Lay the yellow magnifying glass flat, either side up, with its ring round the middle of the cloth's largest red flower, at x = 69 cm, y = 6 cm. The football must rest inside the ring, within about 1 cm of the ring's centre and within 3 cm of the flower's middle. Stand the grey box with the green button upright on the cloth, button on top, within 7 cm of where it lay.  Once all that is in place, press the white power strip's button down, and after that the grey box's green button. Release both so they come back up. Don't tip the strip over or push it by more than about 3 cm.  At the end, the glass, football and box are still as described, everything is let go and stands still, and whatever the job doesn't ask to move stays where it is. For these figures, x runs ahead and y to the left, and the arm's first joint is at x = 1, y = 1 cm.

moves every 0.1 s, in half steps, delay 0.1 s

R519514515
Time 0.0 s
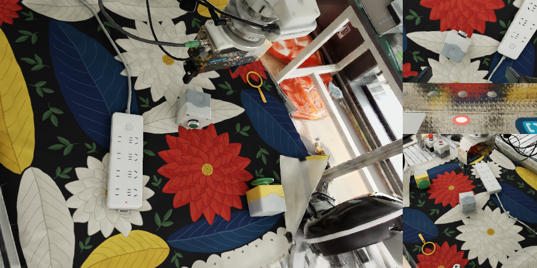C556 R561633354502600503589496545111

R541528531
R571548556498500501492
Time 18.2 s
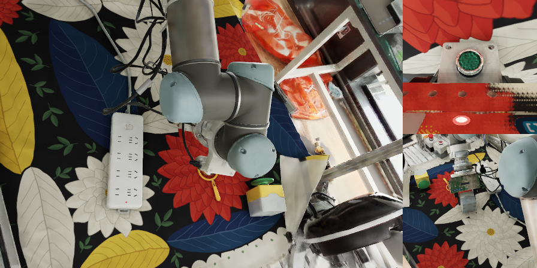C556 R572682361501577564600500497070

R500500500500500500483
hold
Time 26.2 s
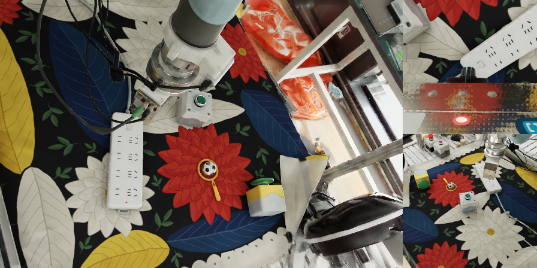C556 R541663344500600500555500584000

R623484561
R623498561
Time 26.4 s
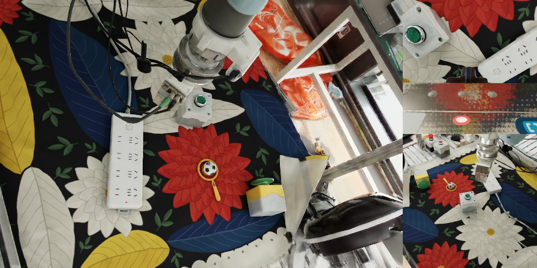C556 R552661349500600500554500584000

R620500560
R585516544
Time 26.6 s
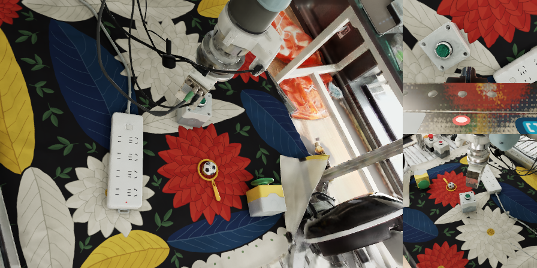C556 R563660355500600500554500584000

R552530527
R518526509
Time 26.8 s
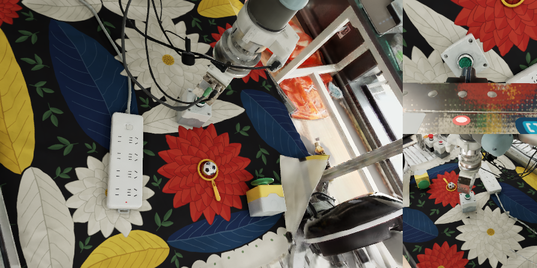C556 R571662359500600500554501584000

R509512504
hold
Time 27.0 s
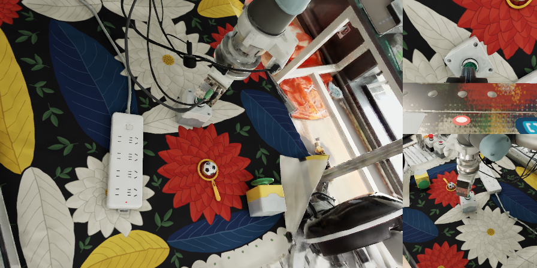C556 R572664360500600500554500584000

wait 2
R502512499
R502524499
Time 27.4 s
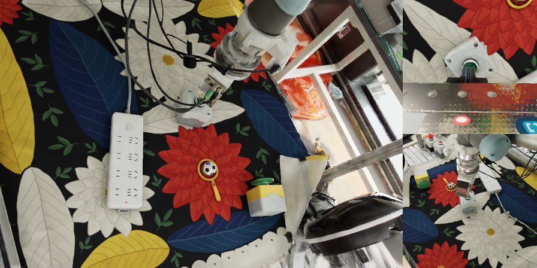C556 R572664360500600500554501584000

R500524500
R498514501
